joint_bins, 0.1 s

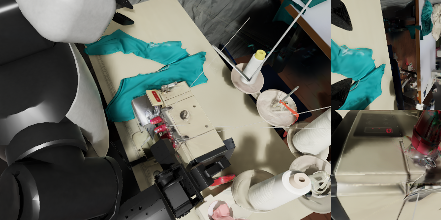R joints 42 -41 7 -151 61 36 47, 323 -236 104, 67 14 -73, 74 -6 67, 91. L joints 12 14 44 -131 -17 56 -80, 380 434 177, 75 -33 -57, -38 -93 4, 92. Camera 89 -356 834, 24 45 -86, 88 -48 0

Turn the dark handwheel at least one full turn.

137 131 128 132 133 120 106 250 128 128 128 128 128 128 128 255
